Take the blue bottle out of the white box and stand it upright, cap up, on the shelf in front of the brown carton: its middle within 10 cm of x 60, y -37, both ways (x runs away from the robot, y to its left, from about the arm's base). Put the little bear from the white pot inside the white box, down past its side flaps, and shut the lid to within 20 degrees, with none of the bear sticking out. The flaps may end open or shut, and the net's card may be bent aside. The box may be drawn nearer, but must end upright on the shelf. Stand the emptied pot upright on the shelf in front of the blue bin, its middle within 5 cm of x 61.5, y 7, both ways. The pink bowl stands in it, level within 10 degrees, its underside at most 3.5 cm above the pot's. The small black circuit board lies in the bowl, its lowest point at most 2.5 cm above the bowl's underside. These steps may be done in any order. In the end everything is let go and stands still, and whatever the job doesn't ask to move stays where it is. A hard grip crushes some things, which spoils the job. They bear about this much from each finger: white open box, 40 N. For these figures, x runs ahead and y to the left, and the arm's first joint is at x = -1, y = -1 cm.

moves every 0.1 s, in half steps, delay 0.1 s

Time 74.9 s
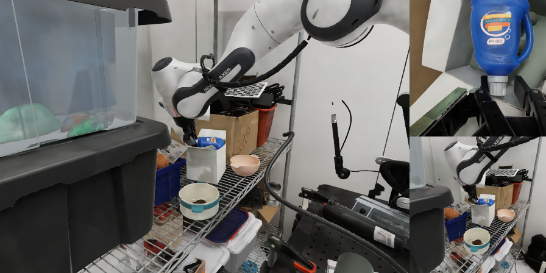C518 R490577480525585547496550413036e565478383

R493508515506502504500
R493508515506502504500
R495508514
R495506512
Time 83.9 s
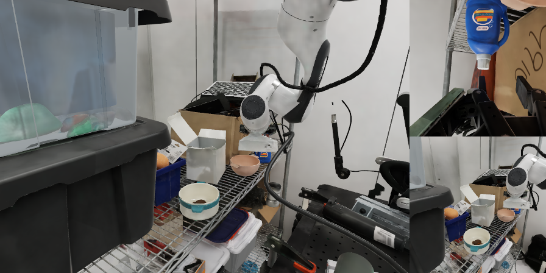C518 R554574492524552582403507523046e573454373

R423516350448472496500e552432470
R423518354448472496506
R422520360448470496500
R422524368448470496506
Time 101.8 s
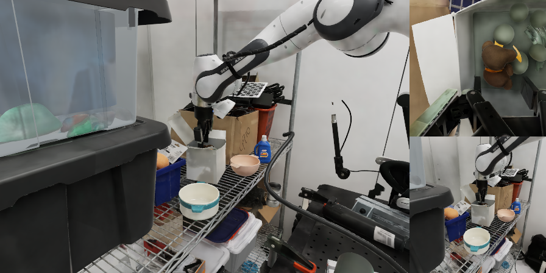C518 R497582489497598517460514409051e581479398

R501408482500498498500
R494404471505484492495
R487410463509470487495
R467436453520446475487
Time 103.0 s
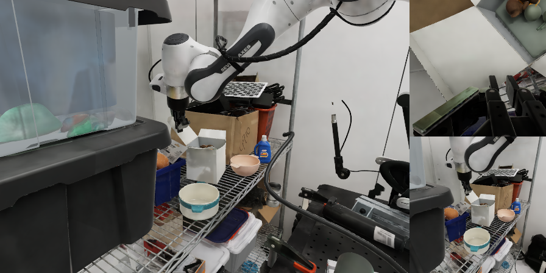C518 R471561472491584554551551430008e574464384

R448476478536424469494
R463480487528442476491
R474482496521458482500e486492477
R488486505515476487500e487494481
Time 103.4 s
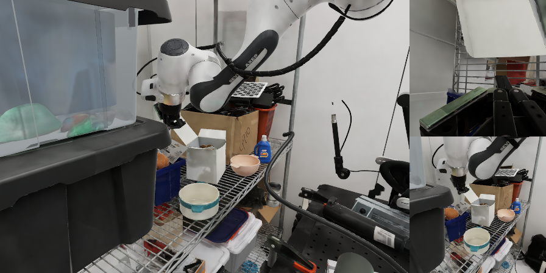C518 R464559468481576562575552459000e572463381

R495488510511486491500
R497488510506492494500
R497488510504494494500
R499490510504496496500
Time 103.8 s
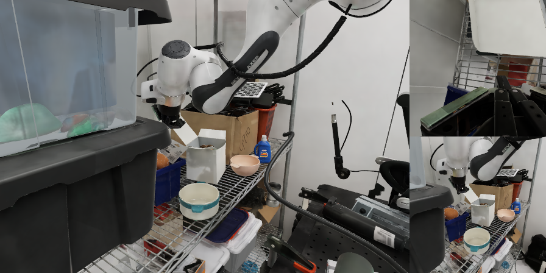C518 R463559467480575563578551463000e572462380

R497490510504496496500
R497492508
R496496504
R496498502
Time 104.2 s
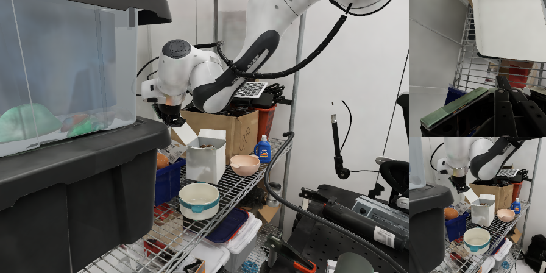C518 R464558468480574564579551466000e571462379

R496500502
hold
hold
hold
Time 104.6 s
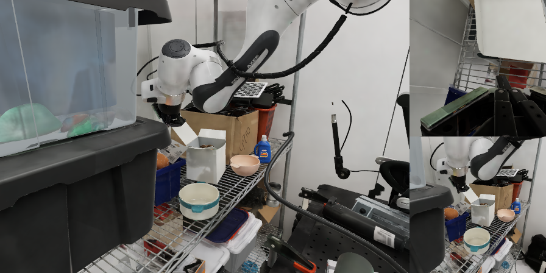C518 R464557468480574564579550466000e571462379

hold
hold
R498502500
R498504500
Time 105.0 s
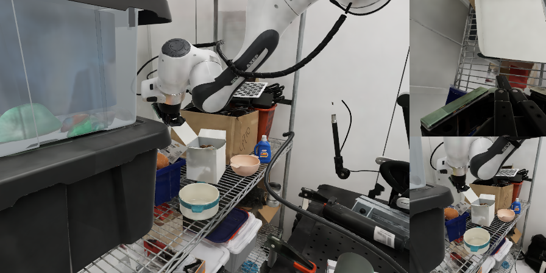C518 R463557468480574564579550466000e571462379

R498504500
R498504500
R498504500
R498504500
R498504500
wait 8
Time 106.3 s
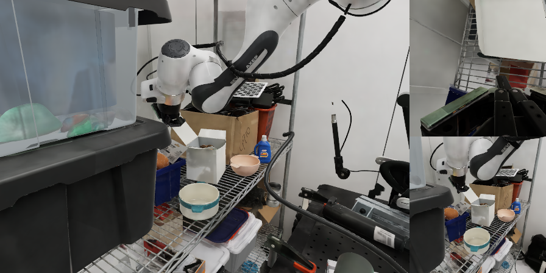C518 R463558469480574564579551466000e571463380

R497512510
R494524520
R491540535
R488552547
R492548552
R494540552
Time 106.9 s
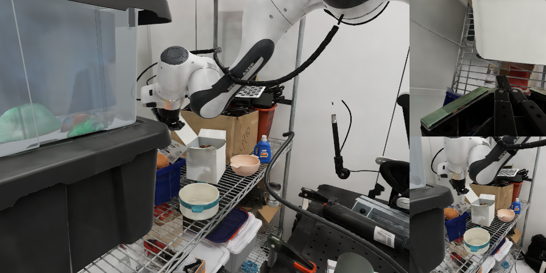C518 R462564473481574564579550465000e569468382

R505516542500500498500
R516496531498500494500
R525474514497500490500
R536462501495502484500
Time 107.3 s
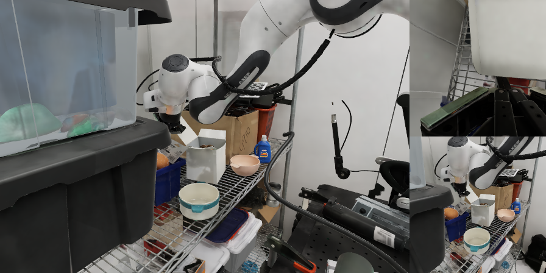C518 R463566478482575564580549466000e569472384

R551456490492502477500
R564452481488502473500
R576452474482500471500
R589456469476498470500
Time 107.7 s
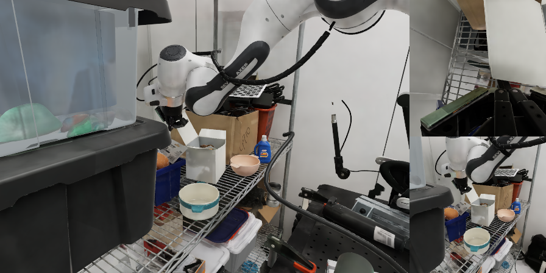C518 R468561478489579561584539464000e571469384

R599466467474496478500
R605474468471494486500
R613488468468492494500
R617496469468492500500
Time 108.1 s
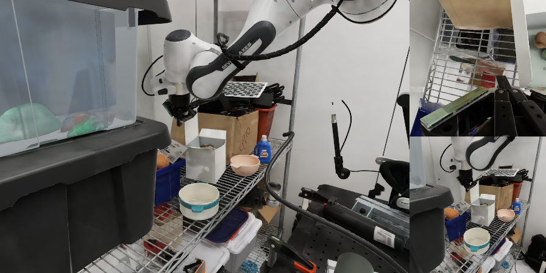C518 R478558477493587549588529461000e578462386

R613506466466490501500
R605514466464490501500
R595524465464490501500
R585528466464490499500
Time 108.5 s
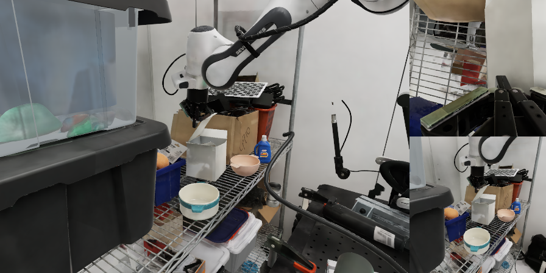C518 R492561477491594533588523459000e588458390

R571534467468490500500
R559538468470490500500
R546544469470492500500
R538548473470492500500
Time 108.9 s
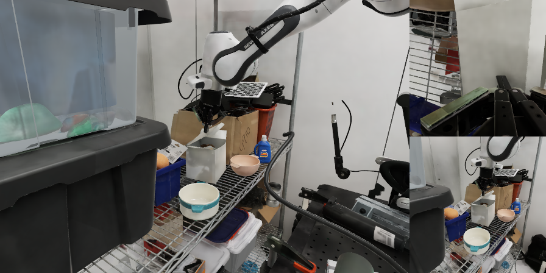C518 R501567476488598518589519459000e595458394

R530544476474492500500
R524536480478494500500
R513518483484494501500
R505506484488496499500
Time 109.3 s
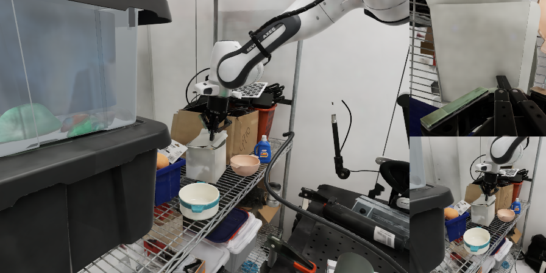C518 R505574474486599508590516459000e597461398

R501496484492496497500e500498498
R501492484494496498500
R501492486496496496500
R505492486496498496500
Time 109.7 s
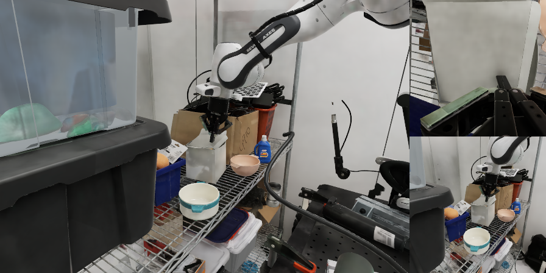C518 R505574474485599506590516459000e598462399

R505492488
R503492490
R504494494
R504494496
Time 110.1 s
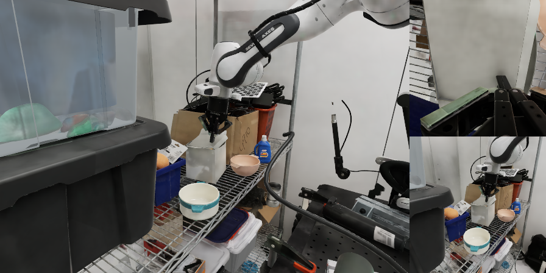C518 R505574473486599505590514460000e598462398

R504494498
R504496498
R504498498
R504500498
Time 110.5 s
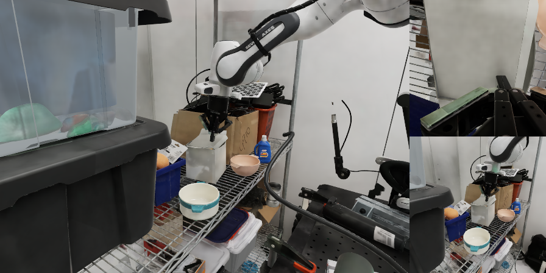C518 R505573473487599505590514460000e598461398

R504502498
R504502498
R504502498
R502502498
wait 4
R508484497
R515470493
R547458490
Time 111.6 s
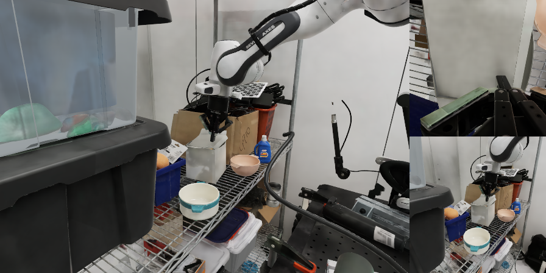C518 R506572472487599505590514460000e599459397

R577452488
R615468491
R641484495
R643512497500508502514
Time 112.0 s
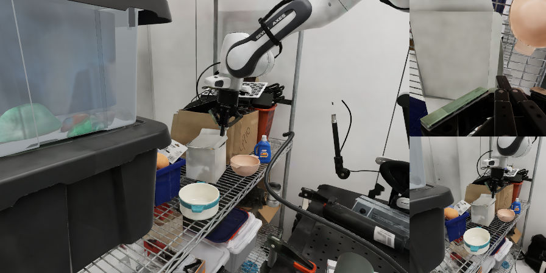C518 R521567473488599504590512459000e606453394

R633532496500518502507
R603558494500532502525
R579576494500546500516
R556584496502554498534
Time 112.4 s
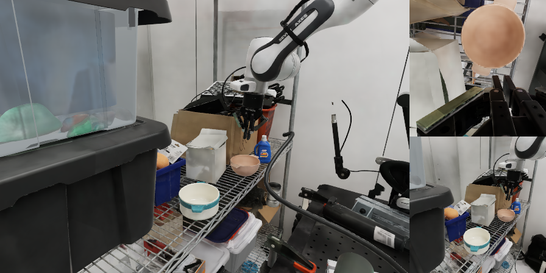C518 R542574473490599504584510447018e613448393

R542586499502558498525
R520568504502546498522
R506554506504536500513
R491534511504522500505
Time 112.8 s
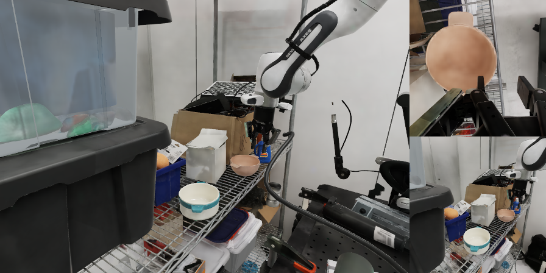C518 R551585472494600504569508428049e613449393

R483522513506512502500
R479514512506506502500
R479512512506504502500
R479512510
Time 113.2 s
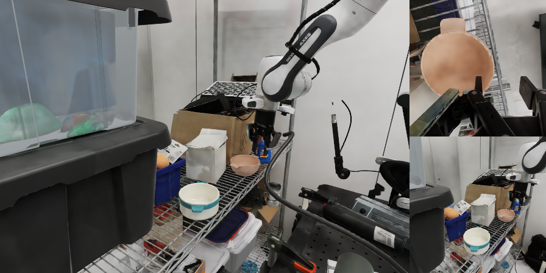C518 R551586472494600505565508425049e612450394

R481514511
R483512511
R489510509
R493506510
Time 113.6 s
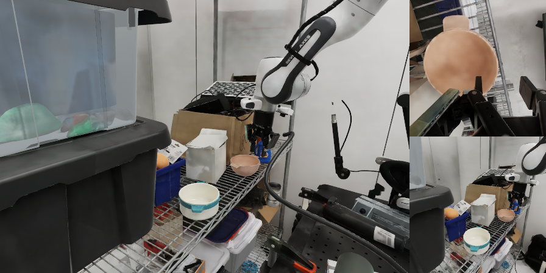C518 R549587472493600507565510424049e611451394

R497502510
R499498508
R500498506
hold
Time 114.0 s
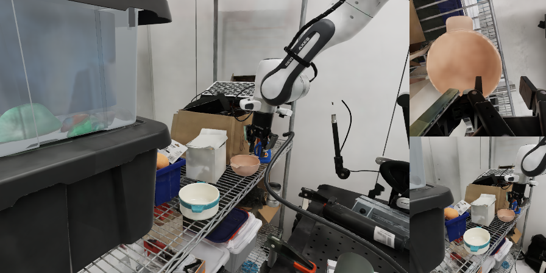C518 R549587474493599507564510424049e611452395

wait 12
R502512498
R504524500
R504540502
R502552504
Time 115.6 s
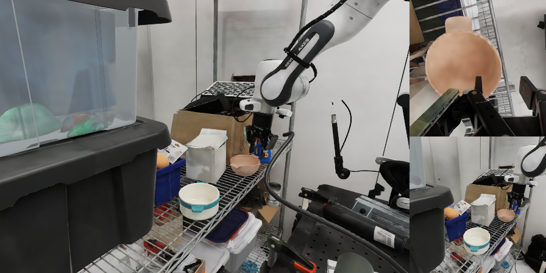C518 R549590473494600506565509424049e611453396

R497558508
R491562509
R489552511
R489542513
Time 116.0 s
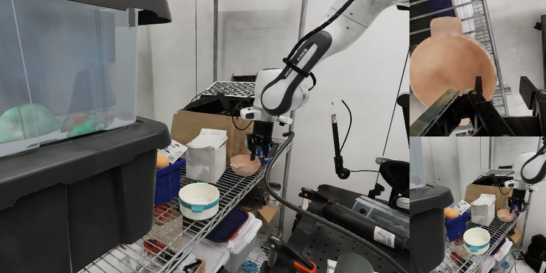C518 R550598472495600505566507425049e610457399

R489524513
R491510515504502504500
R491502513504502504500
R491500513504502502500
